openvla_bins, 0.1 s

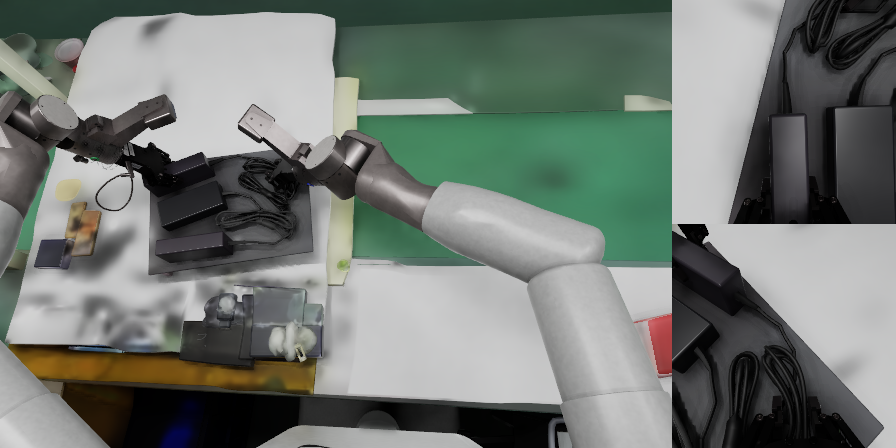R -128 -116 847, -52 -10 85, 55 -80 24, 25. L -337 -107 845, 43 19 88, 35 86 -36, 32. Camera 832, -10 -35 -93

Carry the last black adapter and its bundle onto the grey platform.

128 127 128 128 128 128 149 128 128 128 128 128 128 167
